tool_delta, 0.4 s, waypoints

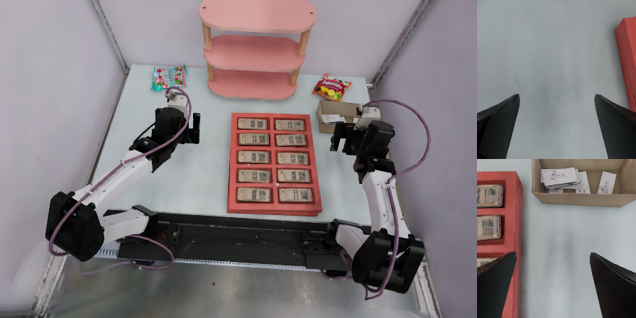R 377 776 495, 4 52 86, 100 0 -5, 86. L -174 773 534, 10 50 86, 99 1 -13, 86. Camera 946, 1 88 47, 100 -2 0

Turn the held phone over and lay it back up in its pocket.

R500500500 L494484496506498496501
